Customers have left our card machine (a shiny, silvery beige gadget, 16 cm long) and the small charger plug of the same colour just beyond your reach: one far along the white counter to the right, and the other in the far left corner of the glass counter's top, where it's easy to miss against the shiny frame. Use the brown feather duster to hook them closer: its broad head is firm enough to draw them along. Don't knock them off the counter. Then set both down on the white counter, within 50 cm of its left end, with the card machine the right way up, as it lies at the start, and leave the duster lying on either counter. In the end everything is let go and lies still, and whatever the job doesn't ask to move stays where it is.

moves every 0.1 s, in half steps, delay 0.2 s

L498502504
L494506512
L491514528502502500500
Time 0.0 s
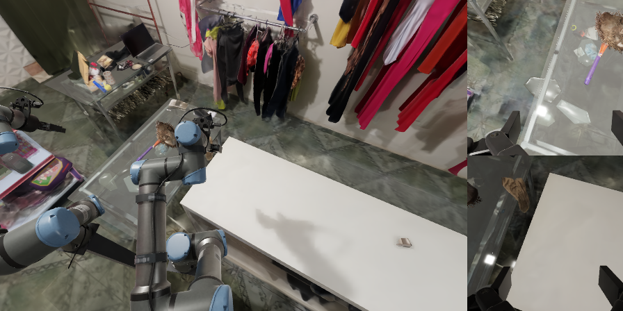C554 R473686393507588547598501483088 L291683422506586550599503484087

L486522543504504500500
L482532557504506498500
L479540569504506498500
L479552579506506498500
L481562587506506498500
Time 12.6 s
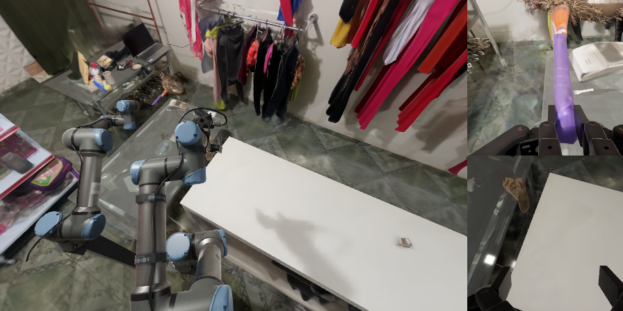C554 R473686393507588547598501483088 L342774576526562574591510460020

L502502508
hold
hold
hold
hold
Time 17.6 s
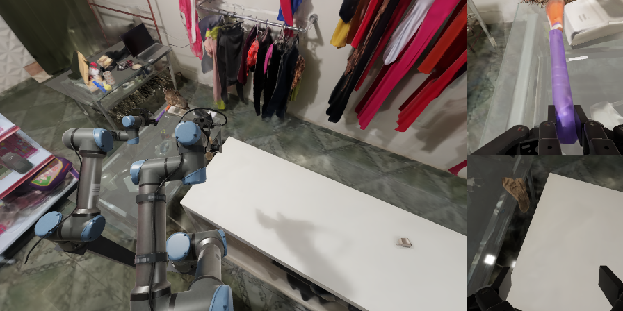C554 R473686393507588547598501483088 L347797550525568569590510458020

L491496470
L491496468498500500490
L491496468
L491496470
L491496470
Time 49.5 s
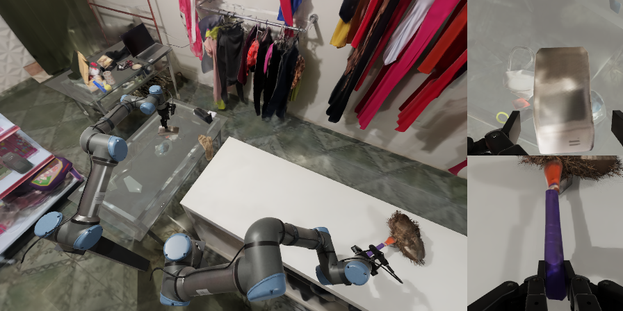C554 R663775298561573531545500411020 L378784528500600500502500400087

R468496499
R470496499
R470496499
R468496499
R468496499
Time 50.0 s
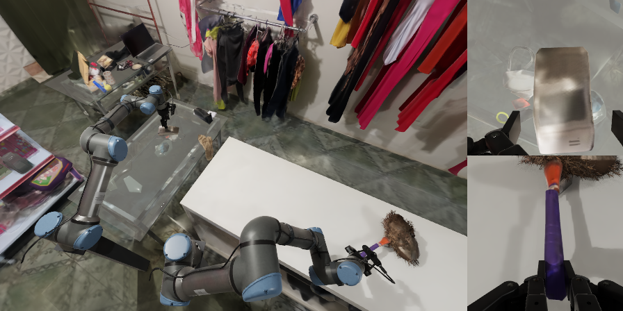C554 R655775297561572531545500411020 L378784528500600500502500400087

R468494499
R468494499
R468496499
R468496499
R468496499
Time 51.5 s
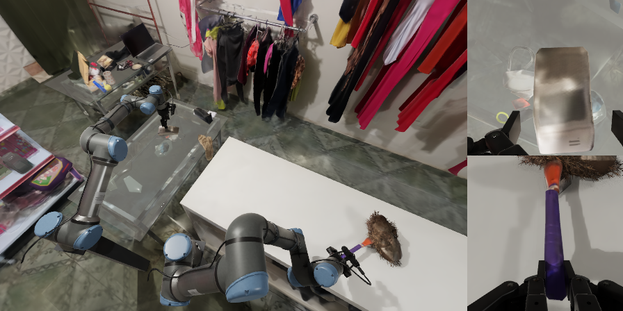C554 R633774296561572531546500411020 L378784528500600500502500400087

R468496499
R470496497
R468496497
R468496497
R468496497
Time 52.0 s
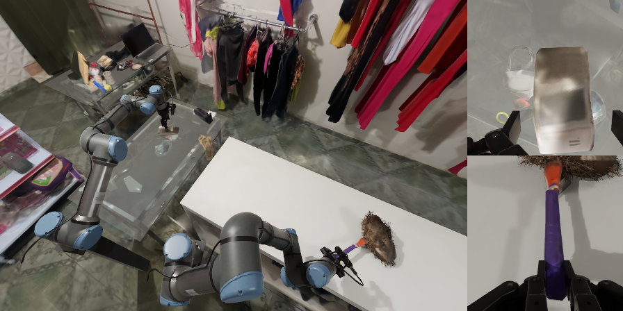C554 R626774296561572531546500411020 L378784528500600500502500400087

R468496497
R468496497
R468496497
R468496497
R468498497
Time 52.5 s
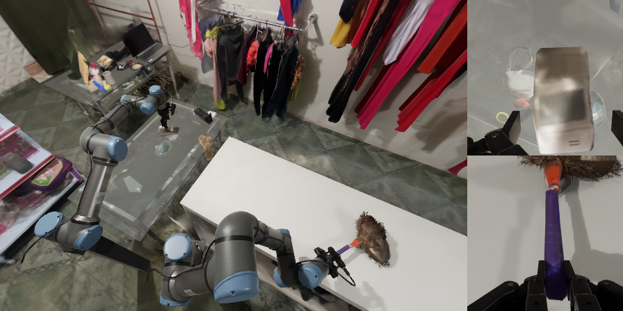C554 R619774296561572531546500411020 L378784528500600500502500400087

R474498505
R478500513
R493500524502500498490
R503502530
R511502532
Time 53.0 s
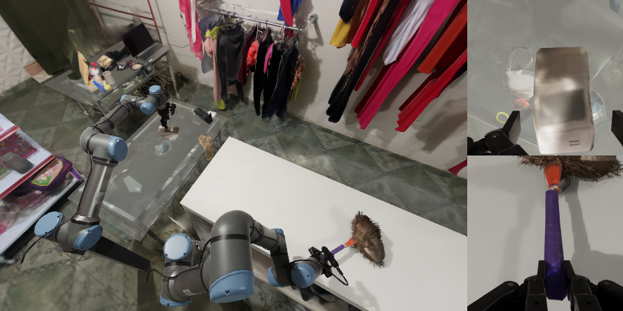C554 R613774297562572531545500411020 L378784528500600500502500400087

R513504531500500498490
R513504531
R513504531502500496490
R511506530
R511510530502500496490
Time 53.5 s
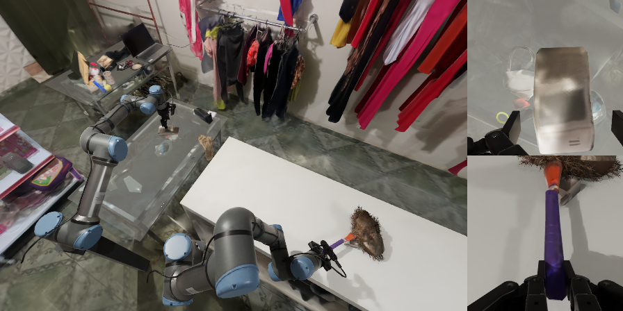C554 R616775304563571532545500411020 L378784528500600500502500400087

R511512528502500496490
R511516524504500494490
R509518520504500492490
R507518518504500492490
R505516516502500494490
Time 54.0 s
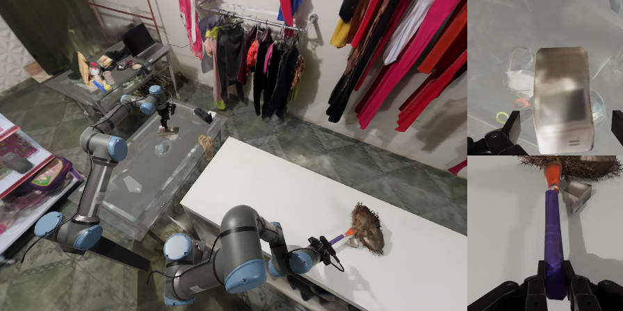C554 R618778310566567534545500411020 L378784528500600500502500400087

R505516514502500496490
R505516514502500496490
R504514512
R504512512502500496490
R504508510
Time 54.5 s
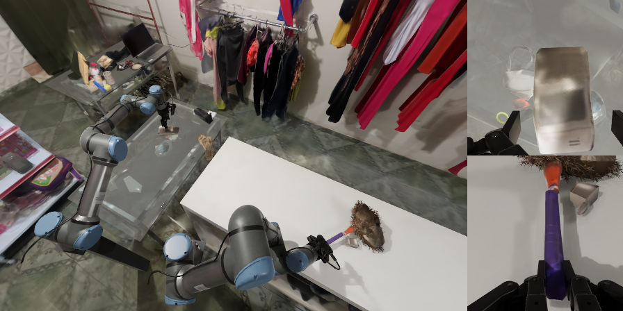C554 R619782313569564535545500411020 L378784528500600500502500400087

R504508510502500496490
R504506508
R502508508502500496490
R502506506
R502506506
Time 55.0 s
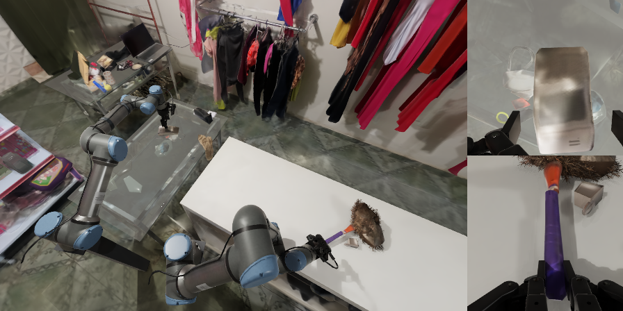C554 R620783314570561536545500411020 L378784528500600500502500400087

R502506506502500498490
R502506508
R502506506
R502504506
R502504504
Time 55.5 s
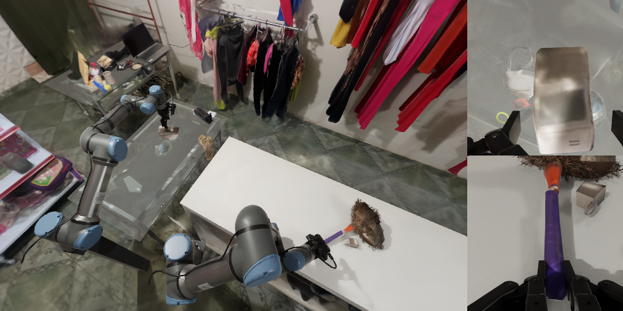C554 R620785315571560536545500411020 L378784528500600500502500400087

R502504506500500498490
R502504506
R502504506502500496490
R502504504
R502504504
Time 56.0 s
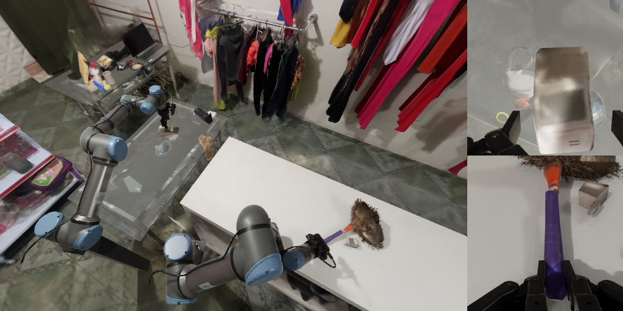C554 R621786316572559536545500411020 L378784528500600500502500400087

R502502504
R500504506
R500502506
R500502504
hold
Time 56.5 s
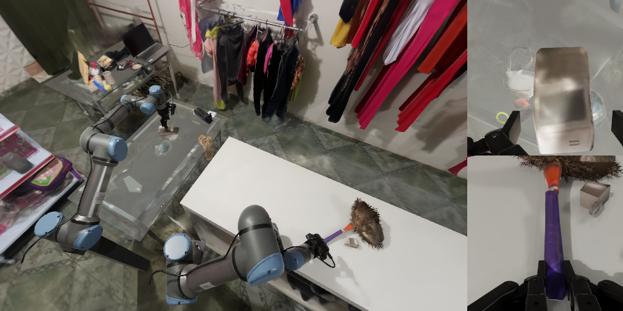C554 R621786317572558537545500411020 L378784528500600500502500400087

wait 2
R502500500500500498540
R500498500500500498540
R500488500498502504540
R500476500496502508536
R500468500494504510524
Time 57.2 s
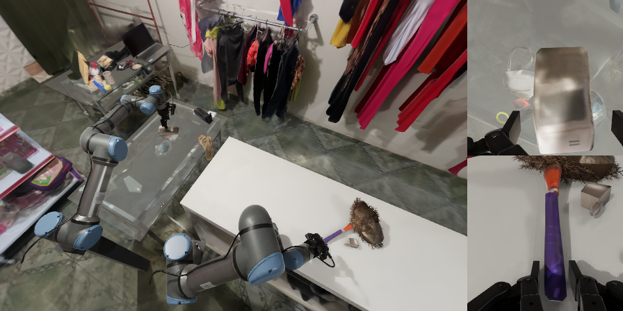C554 R621786317572559536545500411050 L378784528500600500502500400087

R504470500494506512511
R510470500495508514500
R512474500496506512500
R518478499494508512500
R524484499495512514500
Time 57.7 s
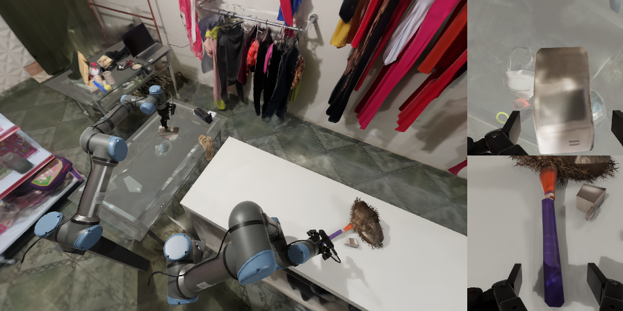C554 R622780317567567531541501409068 L378784528500600500502500400087

R528484499495514514500
R528486499495514514500
R528486499495514516500
R528486499495514516500
R528486499495514516500
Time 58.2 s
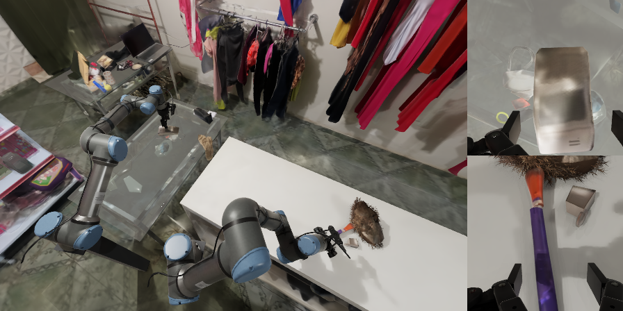C554 R628778317561576521531501405068 L378784528500600500502500400087

R530488499495514516500
R530486499495512516500
R530490499497512518500
R528494501497512520500
R528496501497512518500
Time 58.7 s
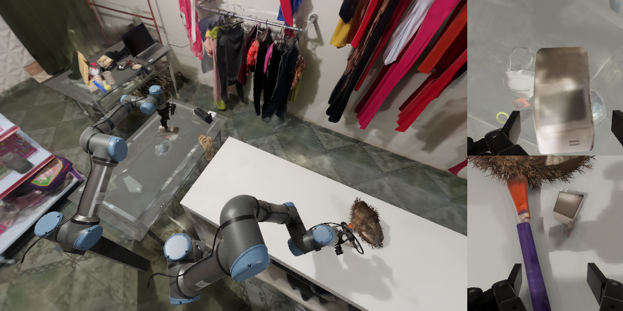C554 R634775316552585511521500402068 L378784528500600500502500400087

R526498499497512518500
R528498499497512518500
R526498499499512518500
R528498497499512518500
R528498497499514520500
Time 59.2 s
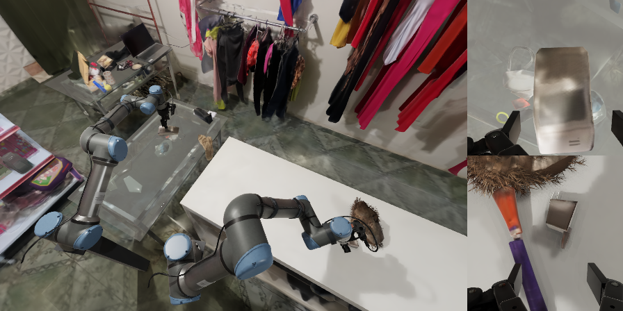C554 R641774316539592505512500401068 L378784528500600500502500400087

R528498497497512518500
R526500497499512518500
R528502497499512518500
R528502497501514518500
R524502497501512518500
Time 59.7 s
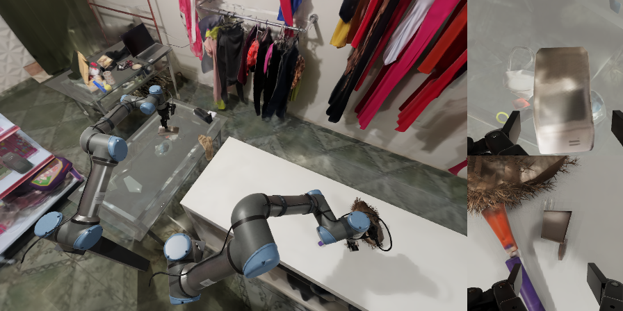C554 R648774316524597500501500400068 L378784528500600500502500400087

R522502497503512516500
R522502497501510516500
R518502497500508512500
R518502497500506512500
R516502497502508510500
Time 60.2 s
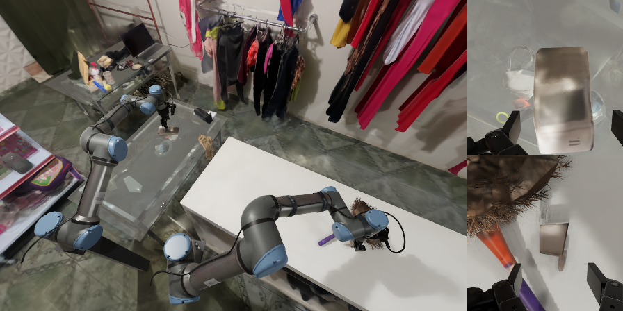C554 R653774316512599499493500400068 L378784528500600500502500400087

R516502497500508510500
R514502497500506508500
R514502497500504508500
R512502498500504506500
R508502498500504504500
